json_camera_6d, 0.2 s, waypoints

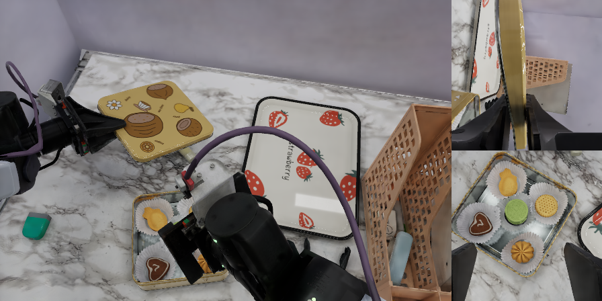R -35 118 567, -53 -27 80, 77 -54 33, 84. L -211 -49 713, 79 -40 46, 14 -62 -77, 12. Camera 752, 0 -54 -84
{"right": {"position": [-0.035, 0.118, 0.567], "rotation": [-0.344, -0.796, -0.499, 0.774, -0.541, 0.329], "gripper": 0.084}, "left": {"position": [-0.211, -0.049, 0.713], "rotation": [-0.594, -0.679, 0.432, 0.142, -0.616, -0.774], "gripper": 0.012}}

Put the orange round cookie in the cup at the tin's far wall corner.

{"right": {"position": [-0.043, 0.121, 0.554], "rotation": [-0.333, -0.769, -0.546, 0.735, -0.574, 0.361], "gripper": 0.084}, "left": {"position": [-0.201, -0.036, 0.713], "rotation": [-0.491, -0.723, 0.487, 0.152, -0.621, -0.769], "gripper": 0.000}}
